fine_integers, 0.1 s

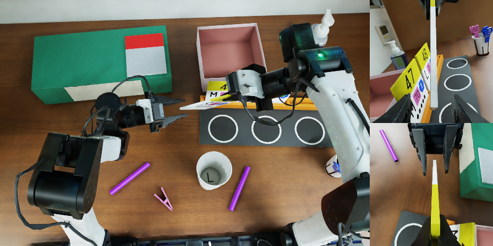R 333 -84 246, 6 77 -63, 96 13 26, 6. L 340 22 176, 13 -99 2, -96 -13 -26, 34. Camera 26 38 897, 35 -2 -93, -4 -100 1
33316,-8381,24628,-15132,-19654,-9865,569,33981,2233,17640,11687,-13376,15057,3443

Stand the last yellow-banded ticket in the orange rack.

33319,-8393,24616,-15123,-19648,-9872,0,33556,3671,17852,11555,-13462,14988,3556
